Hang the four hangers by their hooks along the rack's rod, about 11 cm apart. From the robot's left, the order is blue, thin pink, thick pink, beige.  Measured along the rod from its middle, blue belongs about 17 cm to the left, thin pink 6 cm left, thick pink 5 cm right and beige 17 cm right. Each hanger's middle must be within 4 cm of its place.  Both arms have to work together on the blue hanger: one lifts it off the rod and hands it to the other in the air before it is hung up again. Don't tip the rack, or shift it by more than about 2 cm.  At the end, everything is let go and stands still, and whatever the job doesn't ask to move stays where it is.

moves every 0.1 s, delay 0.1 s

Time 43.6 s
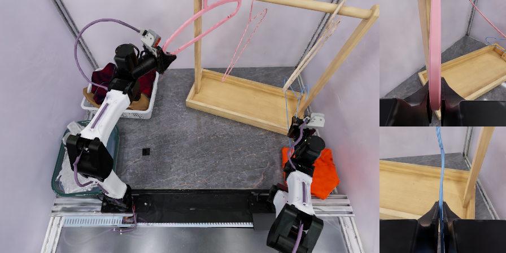C561 R600694368515501599599501485003 L482647411575501566566499425007

L494497489
L492500488
L494504492
L494503493
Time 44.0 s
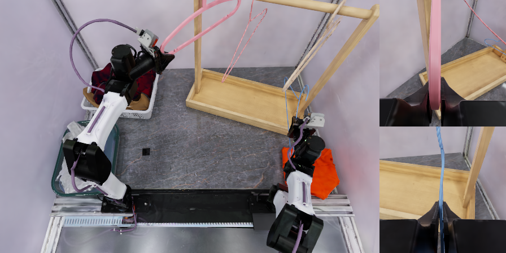C561 R600694368515501599599501485003 L480644408575500566566500425007

L494505494
L494507493497500501494
L493509492496500501494
L495512494495501501494
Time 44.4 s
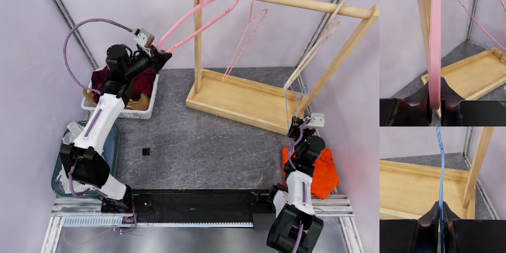C561 R600694368515501599599501485003 L478640406575497567567502425007

L497515497495501501494
L499518501495501501494
L500520502494501501494
L500520502494501501494
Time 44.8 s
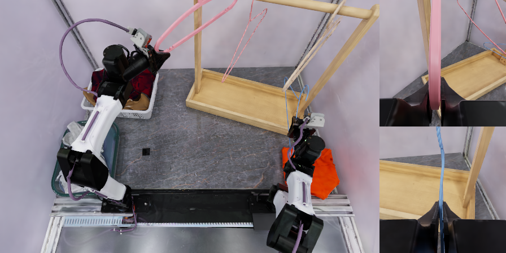C561 R600694368515501599599501485003 L477639404575496566566503425007

L500520502494501501494
L500518502495500501494
L501513502496500501494
L501507502
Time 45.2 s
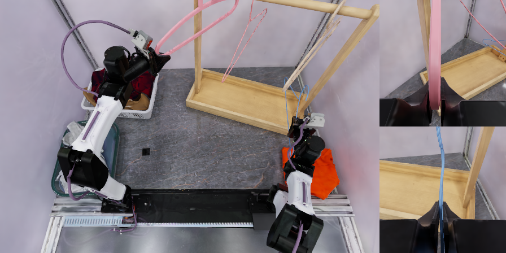C561 R600694368515501599599501485003 L477642404575499566566500425007

L501503502
L501501502
L501501502
L501501502
L501501502
L501501502
L501501502
L501500502
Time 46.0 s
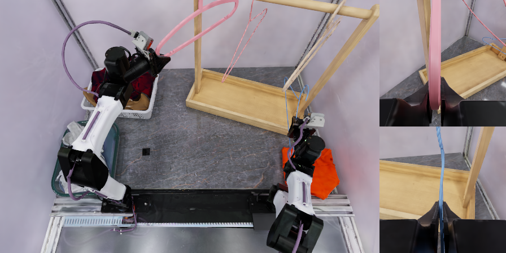C561 R600694368515501599599501485003 L477643404575501566566499425007

hold
L500497500
L500496500
L500496500
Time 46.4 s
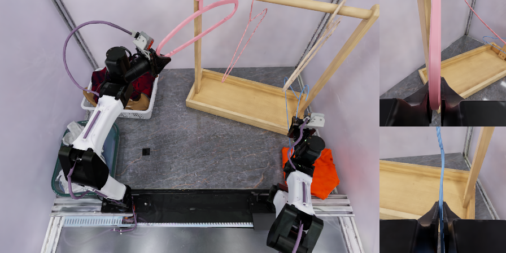C561 R600694368515501599599501485003 L477644405575501566566499425007

L500496500
L492493490502500499494
L485490480
L479500470
L476508461
L483509464503501498494
L495517473503501498494
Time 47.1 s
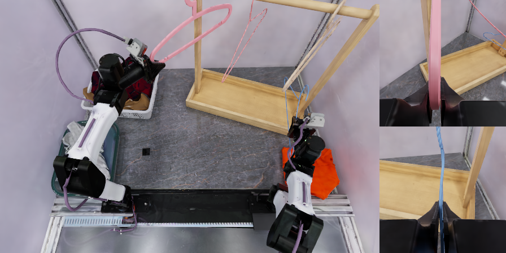C561 R600694368515501599599501485003 L471647398574502567567499426007

L504526482504500498494
L508536486
L512539488502497499494
L515533489504496499494
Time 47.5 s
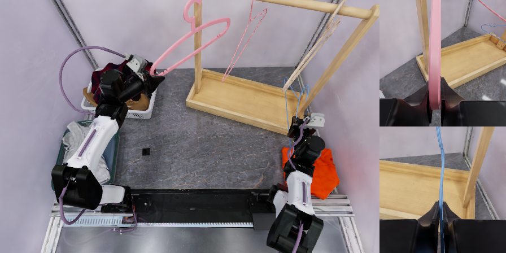C561 R600694368515501599599501485003 L472661393574504567567497426007

L516528490506494498494
L509514493507494498494
L510513497508492498494
L511514500509491499494
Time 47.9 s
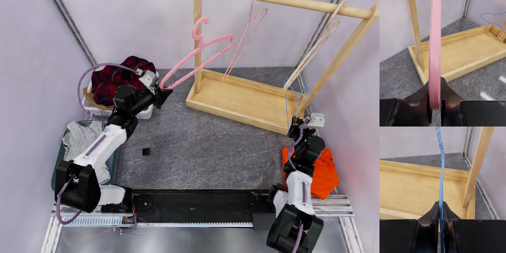C561 R600694368515501599599501485003 L477672390573504569569498427007

L517524499508491499494
L513522500506493500494
L510526505505491500494
L509528508505490500494
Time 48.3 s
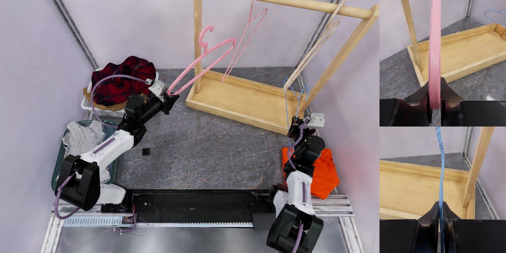C561 R600694368515501599599501485003 L483680389570503572572501430007

L513532507506490499494
L511527504505492499494
L509525506505491499494
L508521509507490499494
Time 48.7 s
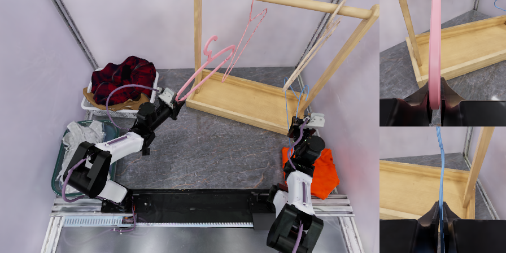C561 R600694368515501599599501485003 L488692390566505575575503434007

L512525511507490498494
L508522507505492499494
L507524506506492500494
L508520508508492500494
